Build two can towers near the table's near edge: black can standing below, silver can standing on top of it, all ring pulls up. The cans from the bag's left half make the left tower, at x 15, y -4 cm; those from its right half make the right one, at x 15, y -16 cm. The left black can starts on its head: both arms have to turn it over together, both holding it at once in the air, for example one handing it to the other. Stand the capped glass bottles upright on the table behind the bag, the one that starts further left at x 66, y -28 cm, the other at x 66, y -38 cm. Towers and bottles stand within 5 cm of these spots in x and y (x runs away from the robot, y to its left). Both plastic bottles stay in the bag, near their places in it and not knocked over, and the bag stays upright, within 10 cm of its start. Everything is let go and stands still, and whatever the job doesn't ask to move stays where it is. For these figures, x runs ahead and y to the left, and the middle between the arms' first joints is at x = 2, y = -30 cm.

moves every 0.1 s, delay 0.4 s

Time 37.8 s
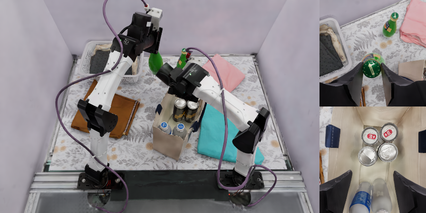C559 R525681377524575562593501464066 L494658425532553579593500462030

R496528498497502497500 L516479528514505491490
R497529500498502497500 L517480528514505491490
R497531501499501497500 L518487532514505491490
R497523501 L519484528514505491490
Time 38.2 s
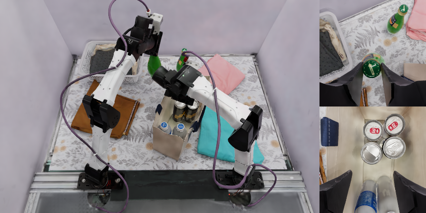C559 R522687376524578558591502460066 L493669430530558576593502463030

R498514501 L519490529513504492490
R498506501 L519493529512504492490
R500504500 L519496532512504492490
R501505499501501497500 L520501535512504492490
